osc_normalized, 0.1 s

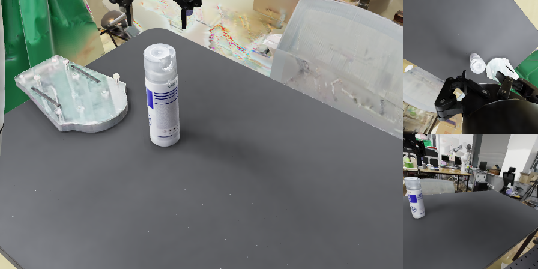R 558 368 265, -1 0 -100, -65 76 1, 88. Camera 50 -232 750, 52 51 -69, 70 -72 0

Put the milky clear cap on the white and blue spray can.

[0.000, 0.000, 0.000, 0.000, 0.000, 0.000, -1.00]
